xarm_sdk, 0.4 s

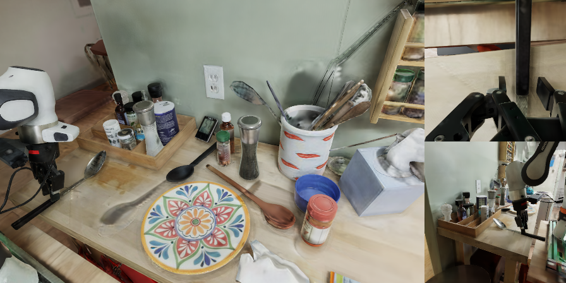R 206 129 33, -30 1 -95, 7 100 -1, 42. Camera 35 -540 528, 68 44 -58, 49 -87 -8
arm.set_servo_cartesian([206.4, 129.1, 32.8, -179.1, -17.7, 175.8])
arm.set_gripper_position(404)

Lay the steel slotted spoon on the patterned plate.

arm.set_servo_cartesian([208.6, 133.0, 19.6, -180.0, -19.0, 176.9])
arm.set_gripper_position(401)
